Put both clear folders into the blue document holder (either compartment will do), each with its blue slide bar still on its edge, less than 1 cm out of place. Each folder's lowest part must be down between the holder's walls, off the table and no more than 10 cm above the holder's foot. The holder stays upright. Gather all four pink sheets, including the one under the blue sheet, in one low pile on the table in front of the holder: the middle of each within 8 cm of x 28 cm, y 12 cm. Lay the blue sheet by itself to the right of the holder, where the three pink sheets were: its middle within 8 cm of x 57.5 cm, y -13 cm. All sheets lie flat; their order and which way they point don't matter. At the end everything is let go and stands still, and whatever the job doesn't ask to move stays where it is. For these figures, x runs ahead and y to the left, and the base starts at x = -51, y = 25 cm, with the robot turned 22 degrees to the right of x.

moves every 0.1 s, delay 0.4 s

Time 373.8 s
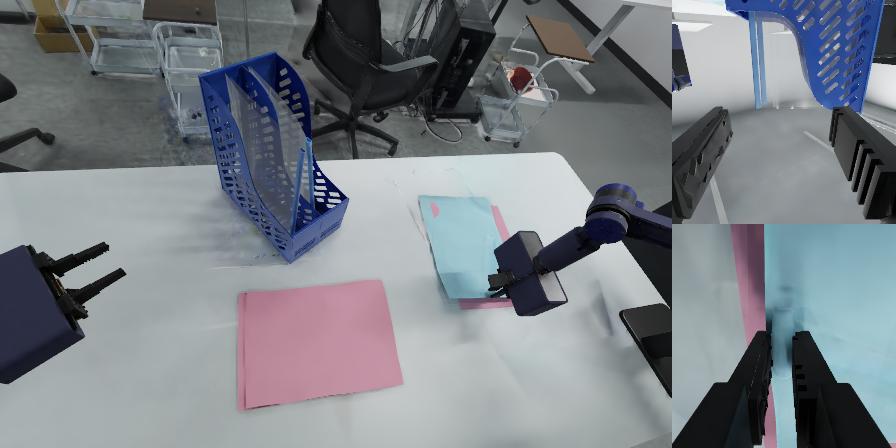C556 R623658315500600500492500600008e692552272 L443617300573501568432500573044e392634165 E480560

R490500505
R480500509
R461500518500499500493
R447500525
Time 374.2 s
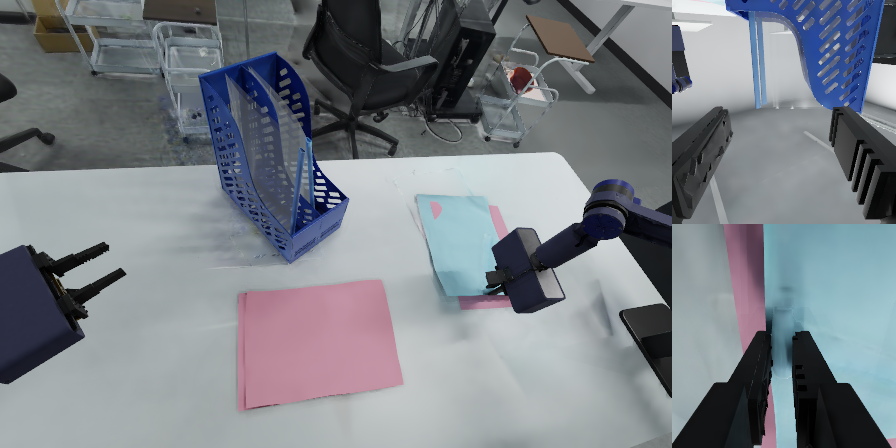C556 R622658315499600500492500600008e691555273 L443617300573501568432500573044e392634165 E480560

R438499527500498501493
R438499527
R439500527
R440500526501498501493e439540525
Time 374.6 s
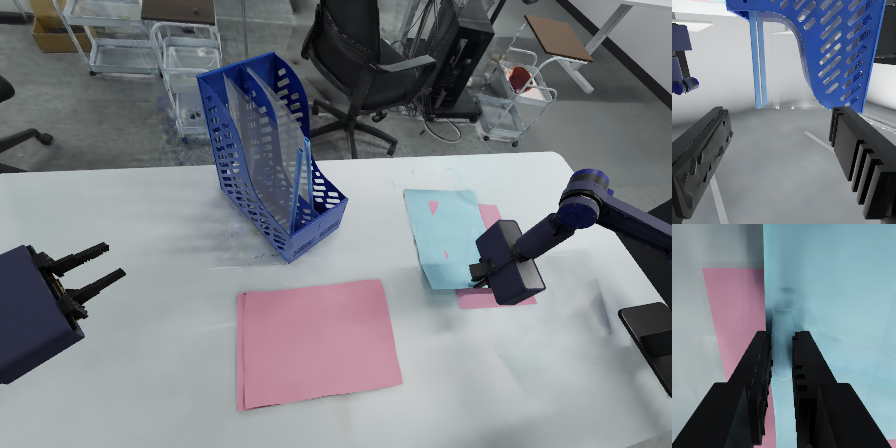C556 R611658320501600500491500600008e684570278 L443617300573501568432500573044e392634165 E480560

R452506521e450530517
R463513515
R478512510
R486509505
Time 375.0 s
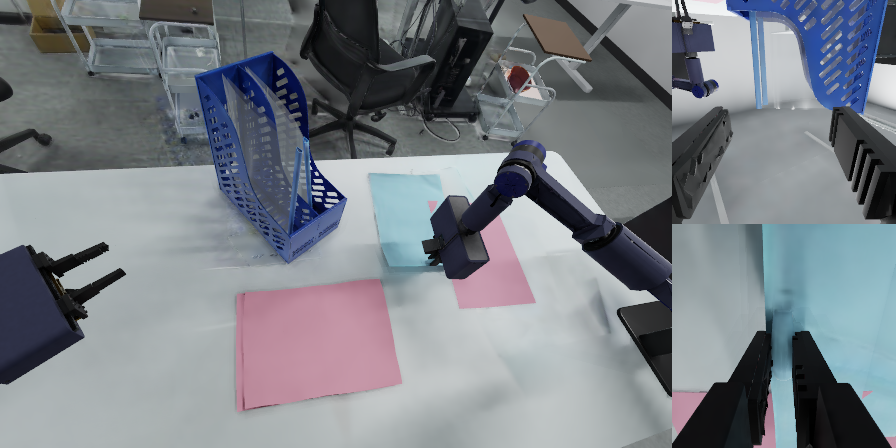C556 R586658332500600500490500599008e662593289 L443617300573501568432500573044e392634165 E480560

R495505502500500500533
R498501500500500500533
R500500500500500500523
R500500500500500500506
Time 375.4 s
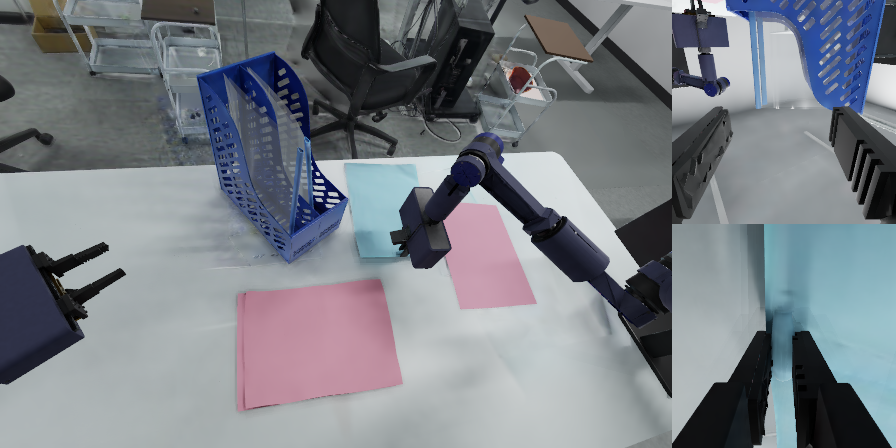C556 R573662338500600501489499599008e647602294 L443617300573501568432500573044e392634165 E480560

hold
hold
hold
hold
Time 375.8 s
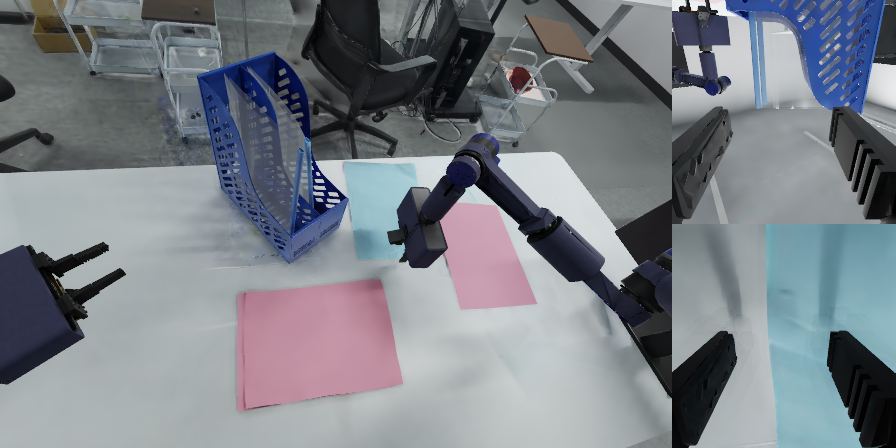C556 R572662338500600501489499599040e646602294 L443617300573501568432500573044e392634165 E480560

hold
hold
hold
R502493500
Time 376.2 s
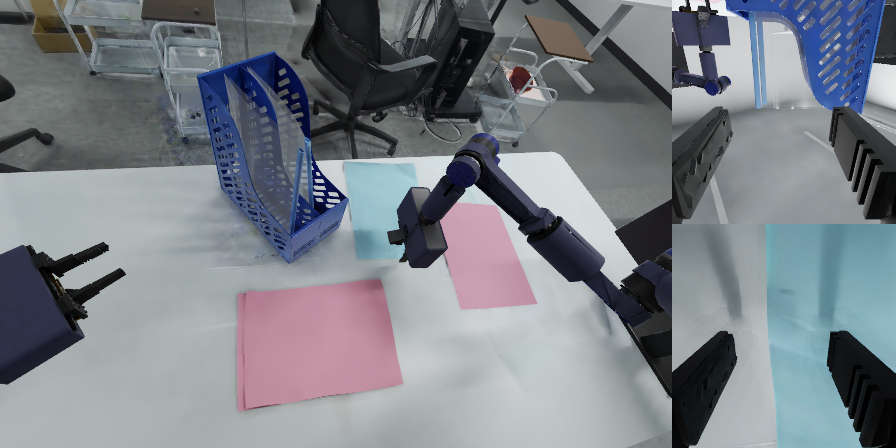C556 R572662338500600501489499599040e646602294 L443617300573501568432500573044e392634165 E480560

R504486501
R520482494
R534481487
R548490480
R556497476
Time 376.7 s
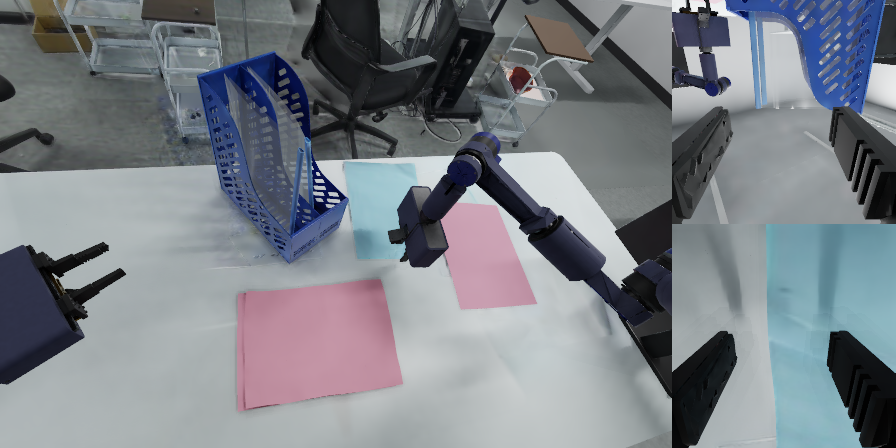C556 R572661338500600501489499599040e648601294 L443617300573501568432500573044e392634165 E480560

R559500473
R559500473
R560500473
R560499473e545421472
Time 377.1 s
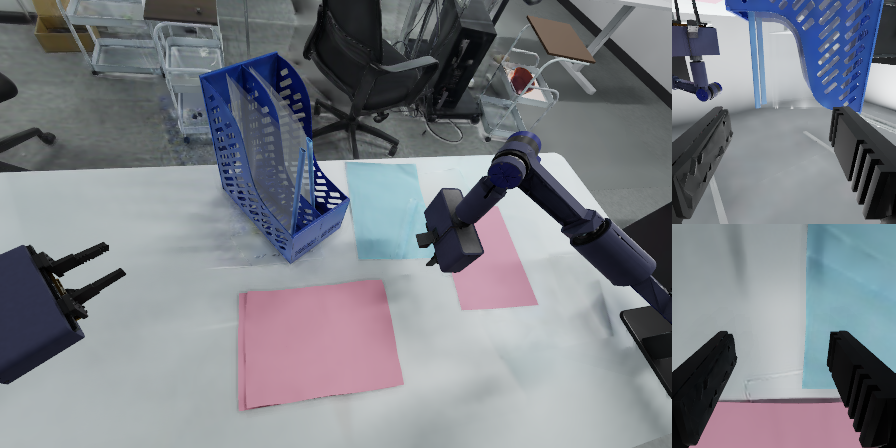C556 R588653333500600501489499599040e662590290 L443614302573501568432500573044e391632167 E480560

R559499473e533404479
R559500473
R545498481
R530498487e497447498
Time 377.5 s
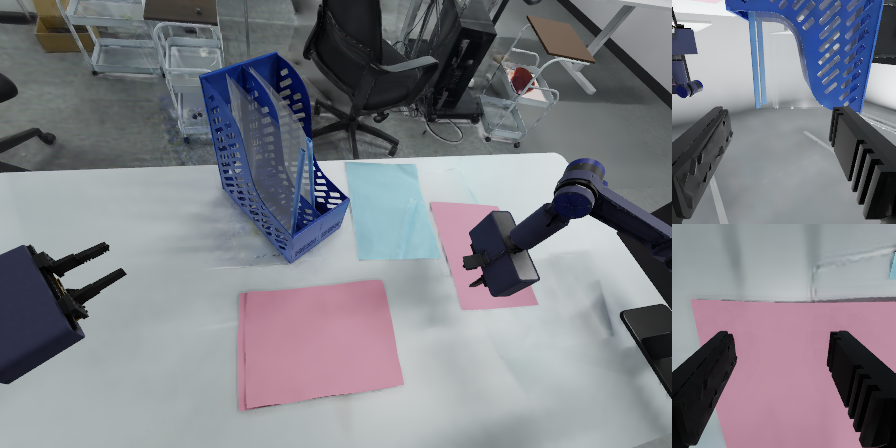C556 R612655321499600501489499599040e685569276 L443617300573501568432500573044e392634165 E480560

R514500494e496471502
R506500498
hold
hold
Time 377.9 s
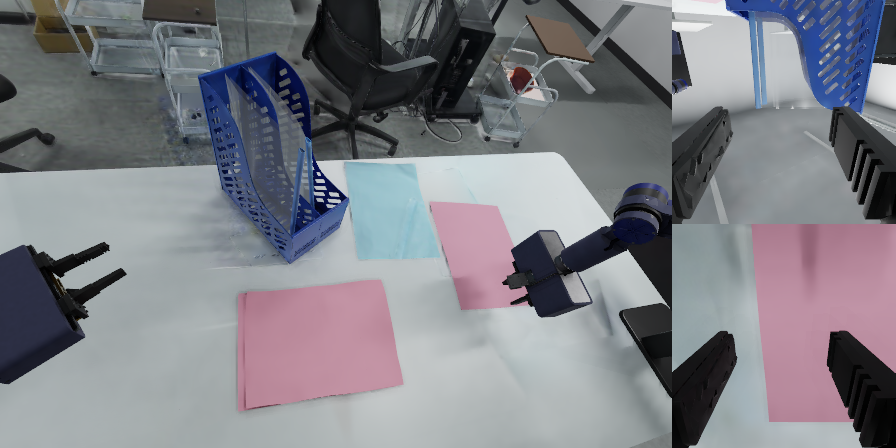C556 R632654312500600501489499599040e693536270 L443617300573501568432500573044e392634165 E480560

hold
R498508499
R497516498500501500500
R496523498
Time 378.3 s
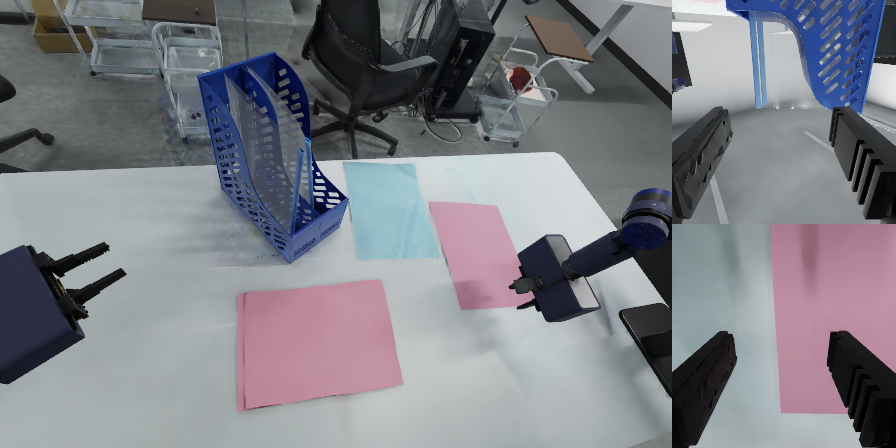C556 R635654311500600501489499599040e692531270 L443617300573501568432500573044e392634165 E480560

R497528499
R498522499
R499513499
R500506500500501500460
R500502500500501500460
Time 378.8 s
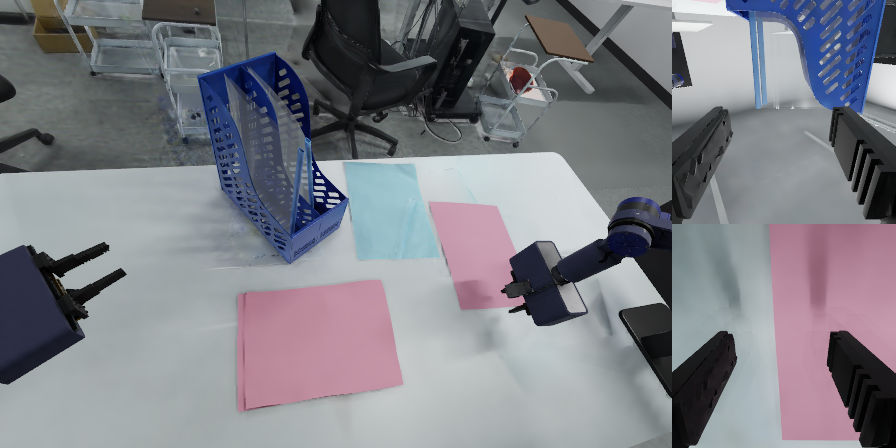C556 R633662311500600501490499599040e692537271 L443617300573501568432500573044e392634165 E480560

R500500500500500500473
R500500500500500500490
R500500500500500500493
R500500500500500500492
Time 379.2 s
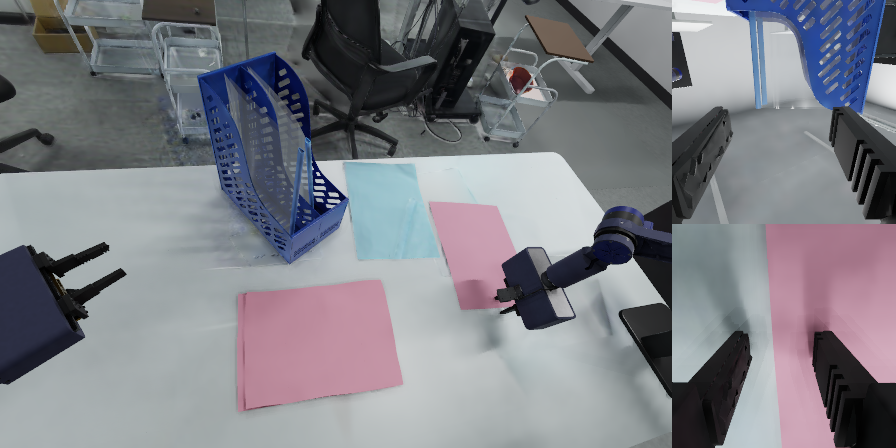C556 R633666311499600501490499600018e693543271 L443617300573501568432500573044e392634165 E480560

R500500500500500500493
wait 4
R499491495500502500493
R498482489500503500493
R487475476500511500493
R475472463500519500493
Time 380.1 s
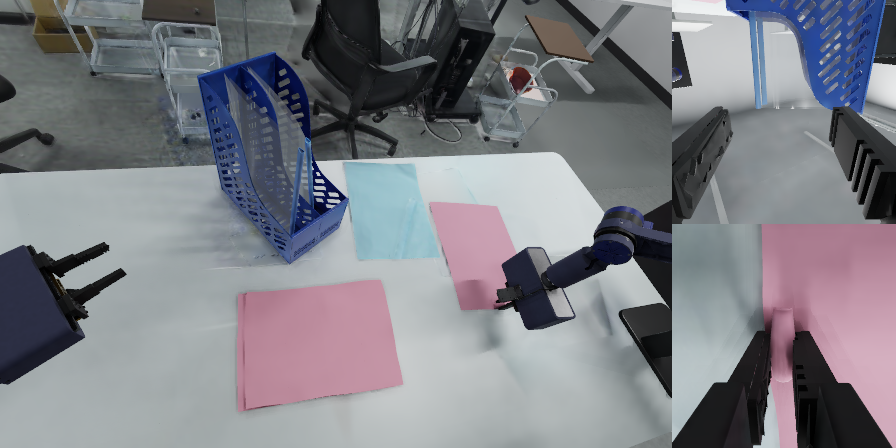C556 R633667311499600501490499600008e693543271 L443617300573501568432500573044e392634165 E480560

R465478459500523500493
R459484460500526500493
R449488466499526501492
R444489472499526501493
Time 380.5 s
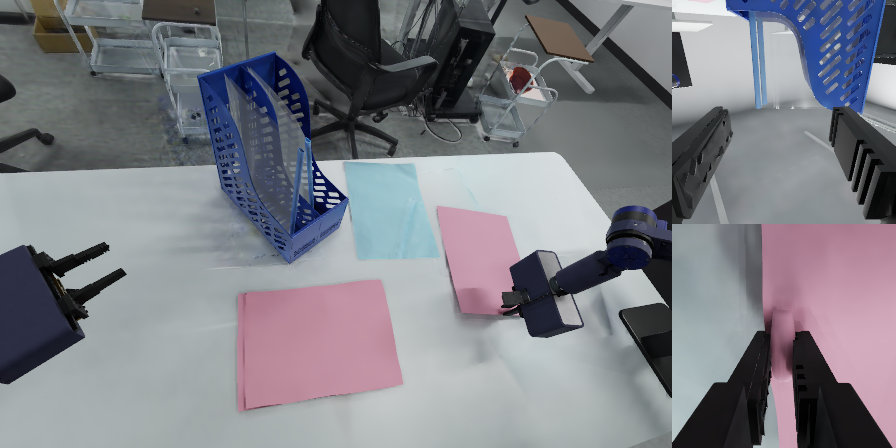C556 R628659303499600501505499600008e692537271 L443617300573501568432500573044e392634165 E480560

R440488479500526502493
R437488485500525502493
R435486492499524502493
R434484496499523503493
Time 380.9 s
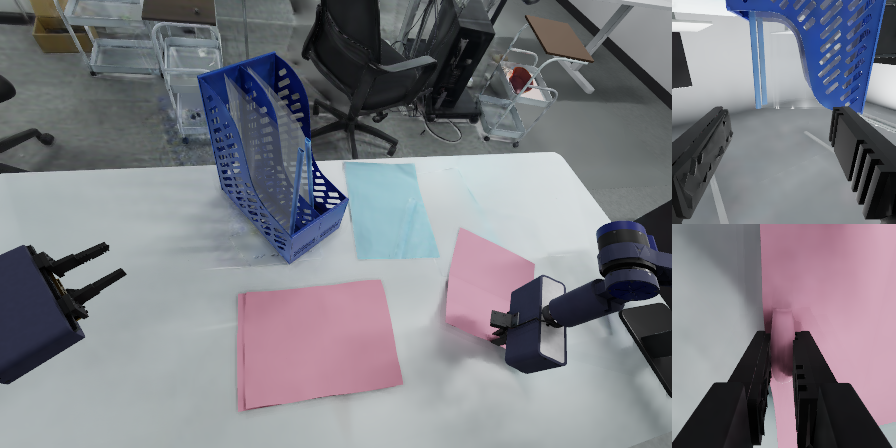C556 R611652286500600499544501590008e690552272 L443617300573501568432500573044e392634165 E480560

R435483502499522503493
R436482507499521504493
R437482513499520504493e426524528
R439482517499519504493e433509531
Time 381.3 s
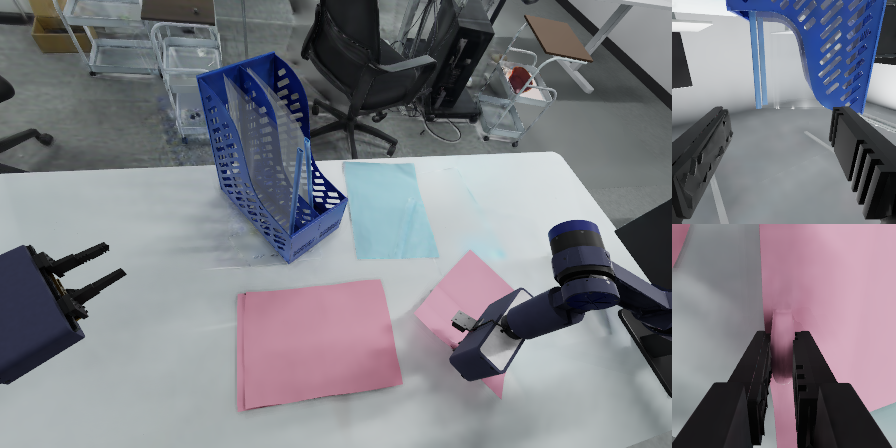C556 R586646280498600499575502566008e671594277 L443617300573501568432500573044e392634165 E480560

R440482516499516503493
R439484512499514503493
R438487506500510502493e439494520
R438490501500507501493e443487520
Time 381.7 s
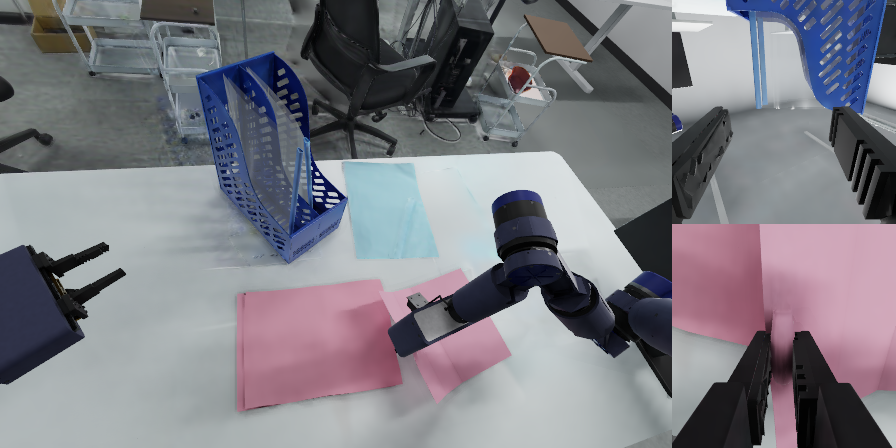C556 R559639284493600498592508538008e638613286 L443617300573501568432500573044e392634165 E480560

R437493496
R436496491
R442504490e453489503
R447511490e463489501
